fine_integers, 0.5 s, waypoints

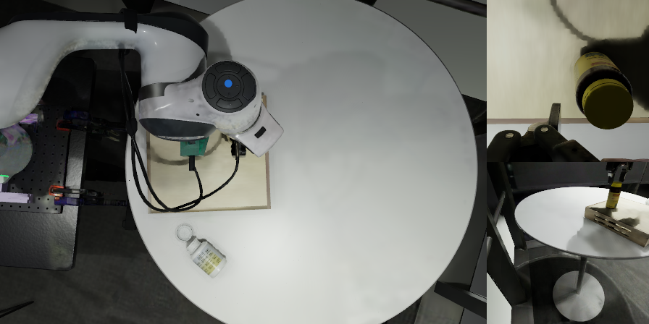R 646 66 165, 1 1 -100, -10 100 1, 78. Camera 666 -72 996, -1 7 -100, 100 7 0
64602,6566,16547,-1521,31291,187,7765

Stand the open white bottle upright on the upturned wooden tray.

63950,-9270,19252,7250,30595,74,8820
